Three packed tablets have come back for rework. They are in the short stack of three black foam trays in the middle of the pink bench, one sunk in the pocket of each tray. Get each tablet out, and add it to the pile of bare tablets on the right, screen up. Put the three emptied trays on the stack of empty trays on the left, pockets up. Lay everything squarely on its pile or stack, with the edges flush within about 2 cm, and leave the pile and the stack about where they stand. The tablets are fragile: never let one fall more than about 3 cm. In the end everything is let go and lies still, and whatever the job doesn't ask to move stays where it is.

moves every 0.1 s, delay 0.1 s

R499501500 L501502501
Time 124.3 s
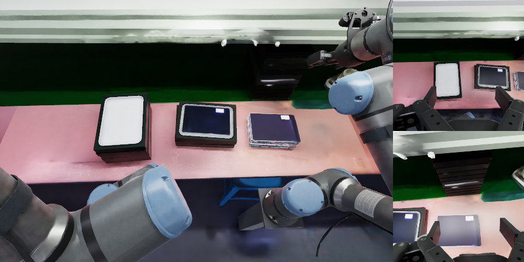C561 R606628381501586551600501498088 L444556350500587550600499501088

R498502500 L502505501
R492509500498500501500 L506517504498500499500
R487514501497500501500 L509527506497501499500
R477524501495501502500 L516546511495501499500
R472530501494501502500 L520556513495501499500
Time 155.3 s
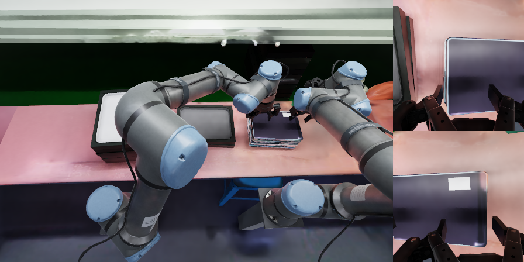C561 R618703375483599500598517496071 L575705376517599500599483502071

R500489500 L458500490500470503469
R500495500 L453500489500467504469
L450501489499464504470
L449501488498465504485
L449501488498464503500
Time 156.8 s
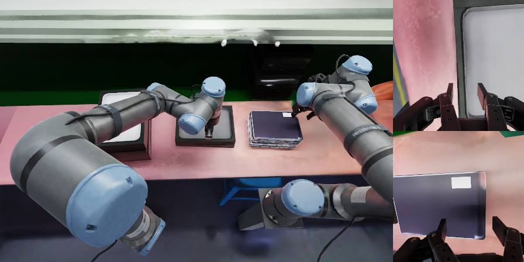C561 R618699375483599500598517496071 L514708361500600501506499600040

L495501498499497500500
hold
hold
hold
hold
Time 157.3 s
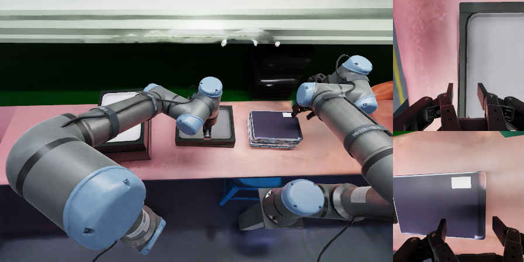C561 R618699375483599500598517496071 L513708360500600500502500600040

L500503500
L500504500
L500512500
L500519499
L499528499
L500532499
L500531499
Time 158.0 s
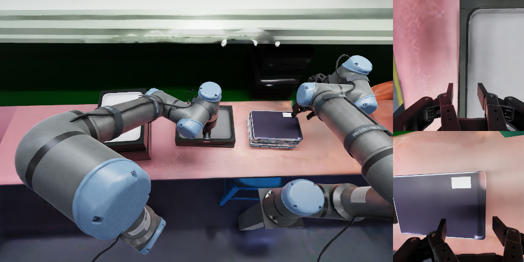C561 R618699375483599500598517496071 L513716360500600500502500600040

L500527499
L500517499500500500461
L500511499500500500461
L500504500500500500462
L500503500500500501477
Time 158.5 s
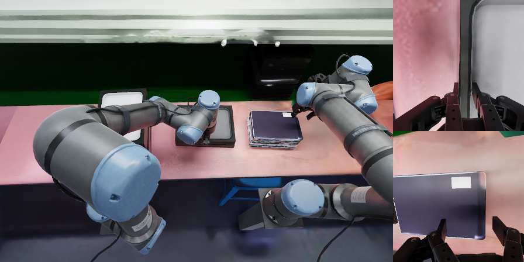C561 R618699375483599500598517496071 L513724360500600500502500600019

L500501500500500501485
L500501500500500501485
L500498500500500500485
L500496500
L500485500
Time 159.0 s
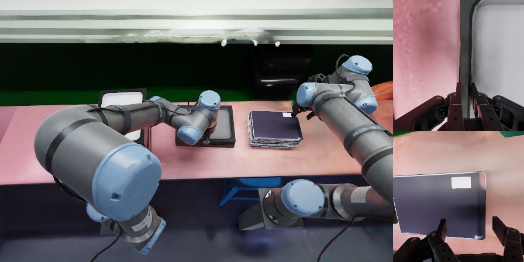C561 R618699375483599500598517496071 L512724360500600500502500600016

L500477500
L501474501
L500479500
L501487501
L500493500
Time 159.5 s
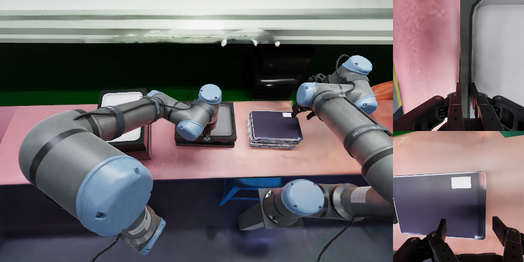C561 R618699375483599500598517496071 L512716360500600500502500600016

hold
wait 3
L500497501
L500495501
L500481501
L500469500
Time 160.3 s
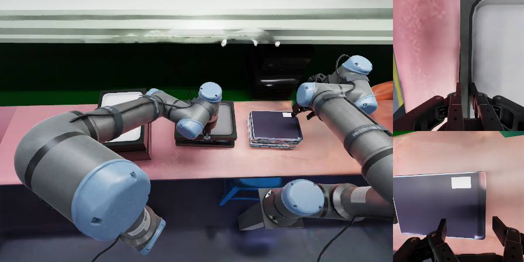C561 R618699375483599500598517496071 L512713360500600500502500600016

L490449500500503500490
L479440499500506500490
L453437500500515500490
L436443499500521500490
R492500501 L413460501500529500490
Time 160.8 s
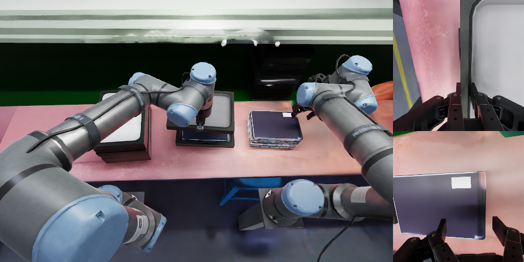C561 R618699375483599500598517496071 L502690359500600500513500599016

R485500501 L404473502500532500490
R466500504 L397489506500535500490
R453500505 L398495508500535500490
R436500508 L400501511500535500490
R429501508 L402501513500535500490
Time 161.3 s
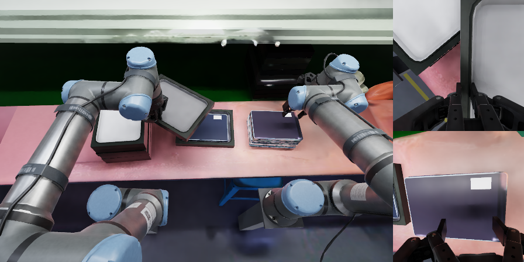C561 R605699377483598500598517496071 L458681361500600500561500579016

R424501509 L405501515500534500490
R424501508500499500500 L407501517500534500490
R424500508 L411501519500534500490
R424501509 L415500521500534500490
R423507510500499500500 L429503518500529500490
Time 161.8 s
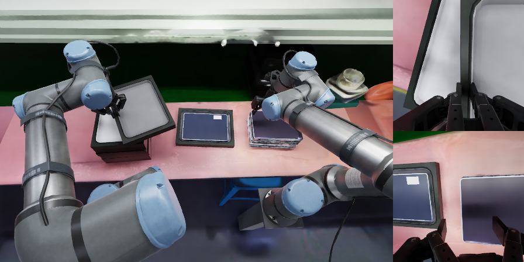C561 R571699380483598500598517497071 L416681368500600500593500536016

R424514510 L442506516500524500490
R429528508 L464511510500515500490
R435536508501499500500 L478514507500510500490
R452539505 L492512502500504500490
R467536503 L497510501
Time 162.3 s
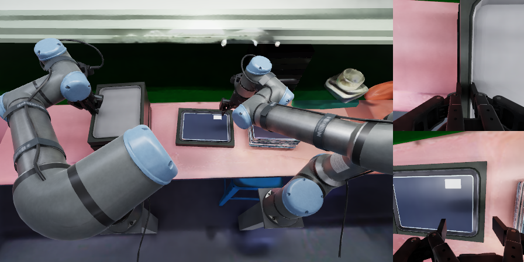C561 R539709384483598500598518498071 L395684373500600500600500508016

R485524501 L500506500
R493515500 L500506500
R499505499 L500504500
R499503499 L500502500
L500502500500500500524
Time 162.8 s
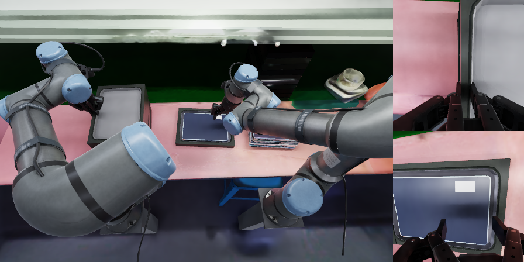C561 R533717385483598501598517498071 L395687373500600500600500507016

L500503500500500500524
L500503500500500500524
L500502500499500500515
hold
hold
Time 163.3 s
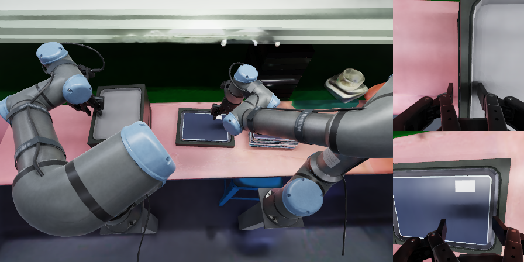C561 R533717384483598500598517498071 L395687373500600500600500507040

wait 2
L500495500
L500490500
R501500499 L501480500500500500531
R501500498500501500500 L502474500500500500531
R502500496 L513479501500500499530
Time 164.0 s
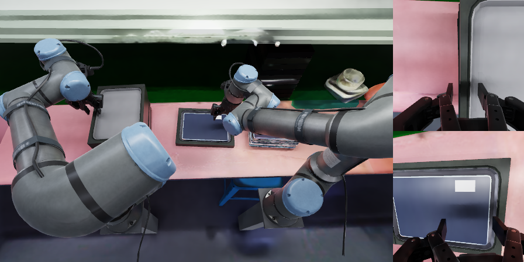C561 R533718384483599500598517498071 L395683373500600500600500507047

R501499496500502500500 L524490502500501499518
R502499496 L546498505501502498506
R501499497500502500500 L560499506501502497500
R501500498 L575500507500502496500
L579501507500502496500
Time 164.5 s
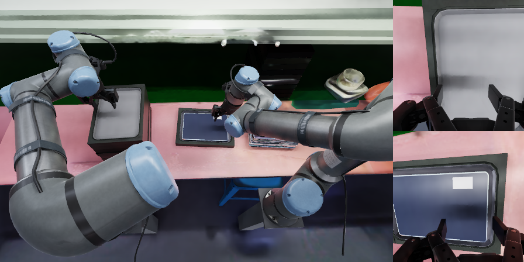C561 R534717383483599501598517496071 L412679375503600501600497505071

L583501507500503496500
L582500508500503495500
L583502508500503495500
L582503509500503496500
L583515508500503496500
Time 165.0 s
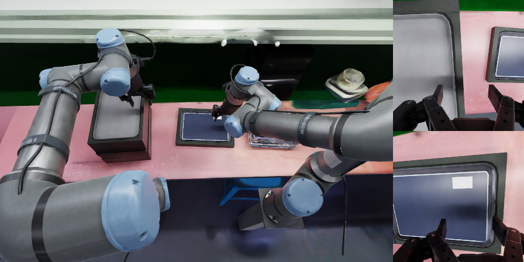C561 R534717382483599501598517496071 L449679379510600500600490501071

L582524508500503496500
L579542507499503496500
L575552506499503496500
L559562505499502497500
L546563503
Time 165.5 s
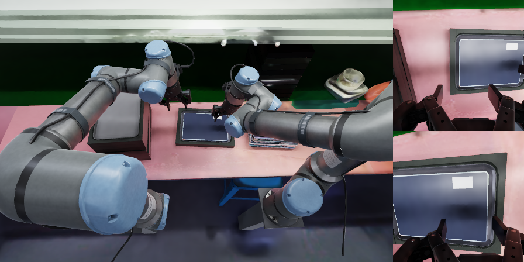C561 R534717382483599501598517496071 L485695383516599500599484496071

L524556501500501499500
L513547500
L503530499
L501519499
L501507499
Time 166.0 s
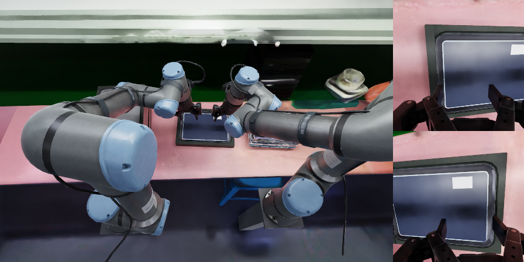C561 R534717382483599501598517496071 L494715384517599500598483495071

L500504499
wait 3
R500503500 L500503500
R500505500 L500506500
R501511500 L500512500
R501516499 L500516499
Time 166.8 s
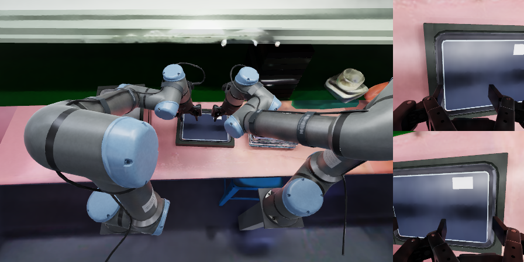C561 R533718383483598501598517496071 L494718384517599500598483495071

R501520499 L500519499
R501520499 L500519499
R501519500 L500518500
R501517500 L500517500
R500515500 L500514500
